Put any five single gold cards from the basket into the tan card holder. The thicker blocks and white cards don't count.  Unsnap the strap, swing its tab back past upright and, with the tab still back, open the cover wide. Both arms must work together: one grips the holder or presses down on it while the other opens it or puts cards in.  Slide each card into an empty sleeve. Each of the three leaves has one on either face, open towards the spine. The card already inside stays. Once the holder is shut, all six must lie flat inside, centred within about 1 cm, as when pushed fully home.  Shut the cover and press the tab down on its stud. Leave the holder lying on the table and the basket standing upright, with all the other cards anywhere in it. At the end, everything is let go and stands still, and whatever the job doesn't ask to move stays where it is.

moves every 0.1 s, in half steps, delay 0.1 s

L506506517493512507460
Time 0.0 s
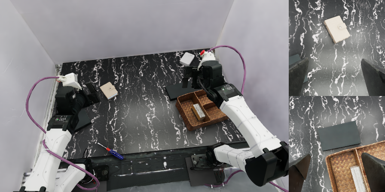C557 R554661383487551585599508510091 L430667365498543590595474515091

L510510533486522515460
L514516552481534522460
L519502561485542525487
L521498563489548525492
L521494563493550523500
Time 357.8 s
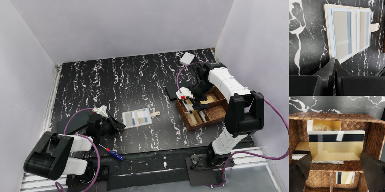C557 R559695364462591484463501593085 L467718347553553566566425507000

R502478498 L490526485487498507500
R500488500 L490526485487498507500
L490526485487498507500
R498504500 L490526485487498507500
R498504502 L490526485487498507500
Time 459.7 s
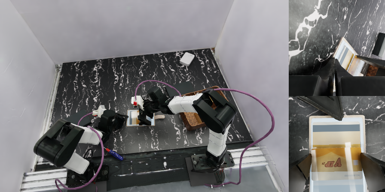C557 R486715357420560499498500600085 L469719361522558578544422545000

L495532475485504506500
L492530477485504506500
L495530475485504508500
L495530475485504508500
L495530475485504506500
L490530477485502508500
R504500502 L492530477485504508500
R508500505 L493530475485504508500
R510500505 L492530477485504506500
R510500501502498502500 L492530477485504506500
R512500501 L492530477485504508500
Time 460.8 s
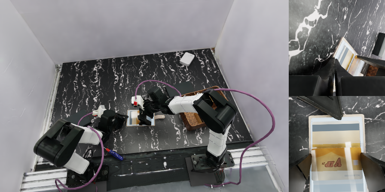C557 R487715358420560499499500600085 L469719361522558578544422545000

R514498502 L495530475485504508500
R512498501 L495530475485504506500
R512498501502496504500 L493530475485504506500
R508498501502496504500 L492530477485504508500
R506500501500496504500 L495532475485504508500
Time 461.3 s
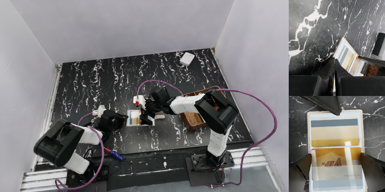C557 R489715358420560501500500600085 L469719361522558578544422545000

L495530475485504506500
L493530475485504506500
L490530477485502508500
L493530475485504508500
L495530475485504506500
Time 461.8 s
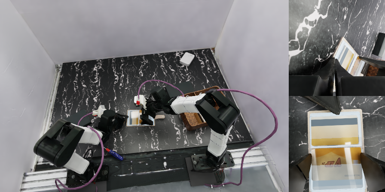C557 R489715358419559500500500600085 L469719361522558578544422545000

L492530477485504508500
L492530477485504508500
L493530475485504508500
L492530477485504508500
R498502498 L493530475485504506500
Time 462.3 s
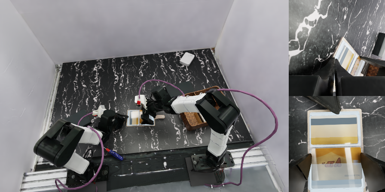C557 R490715358419559499499500600085 L469719361522558578544422545000

R498502498 L492530477485504506500
R498502496 L495530475485504508500
R498502498 L495530475485504508500
R500502496 L495530475485504508500
R504502496 L492530477485502508500
R508502497 L490530477485502508500
R510502497 L490530477485502508500
R513502495 L490530477485502508500
R517502496 L490530477485502508500
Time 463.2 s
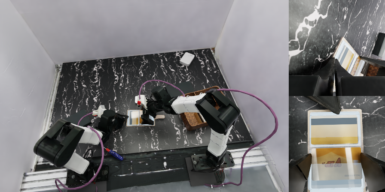C557 R490715358418558499498499600085 L469719361522558578544422545000

R519502496 L490532477485502508500
R521502496498500498500 L490530477485502508500
R519502496 L490530477485502508500
R517502496 L490530477485502508500
R517502496 L490532477485502508500
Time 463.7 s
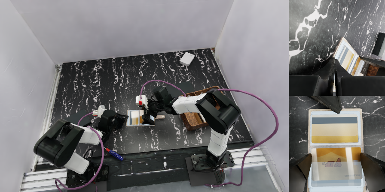C557 R491715358417556499497499600085 L469719361522558578544422545000

R517502496 L490532477485502508500
R515502496 L490530477485502508500
R514504498 L490532477485502508500
R512506497 L490532479487502509500
R510508499 L488532479487502509500
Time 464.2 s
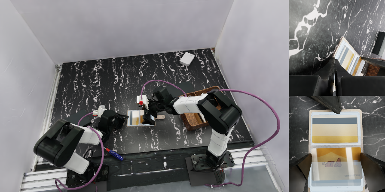C557 R491714358417556499497499600085 L469719360524558578544422545000

R510508499 L488530481487500509500
R508508499 L486532480487500509500
R506506499 L486530480487500509500
R504506498 L486532480487498509500
R502506500 L486532480487498511500
